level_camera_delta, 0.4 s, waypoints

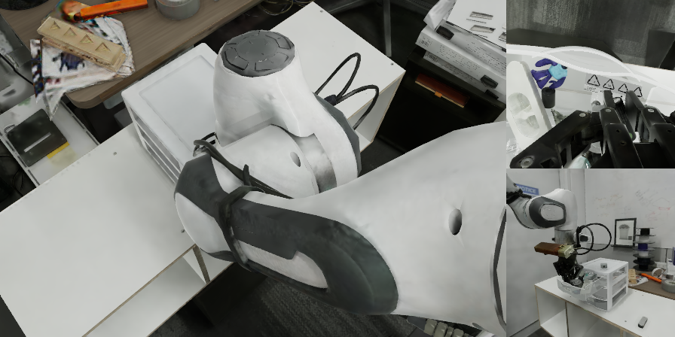R -7 656 270, -3 100 -4, -63 -5 -78, 18. Camera 786, 0 89 46, 100 0 0

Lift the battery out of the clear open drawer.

R498502499499501502482
